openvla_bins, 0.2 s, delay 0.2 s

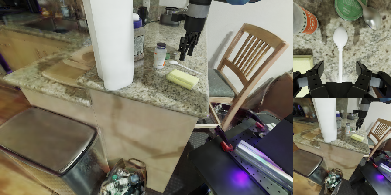R 176 -188 629, -6 75 65, 63 -48 61, 65. Camera 323, 6 -75 -66

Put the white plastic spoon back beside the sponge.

128 128 128 128 128 127 254
